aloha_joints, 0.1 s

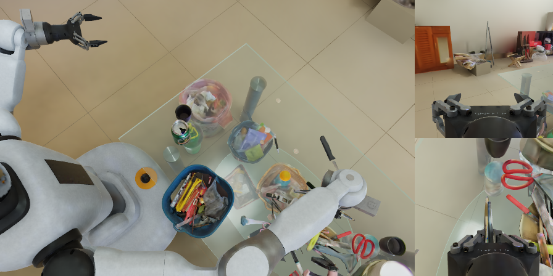R joints -162 -52 116 32 157 -23 71, 658 -565 12, 13 -32 -94, -93 -37 0, 17. L joints 86 -60 -86 -112 -25 35 63, 418 442 181, 89 -37 -26, -39 -92 0, 102. Camera 291 -295 1016, 18 22 -96, 77 -63 0
[1.504, -1.049, -1.494, -1.960, -0.437, 0.619, 1.096, 1.00, -2.832, -0.902, 2.031, 0.564, 2.738, -0.399, 1.237, 0.17]

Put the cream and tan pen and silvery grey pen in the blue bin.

[1.504, -1.049, -1.494, -1.960, -0.437, 0.619, 1.096, 1.00, -2.827, -0.917, 2.031, 0.521, 2.736, -0.429, 1.231, 0.00]
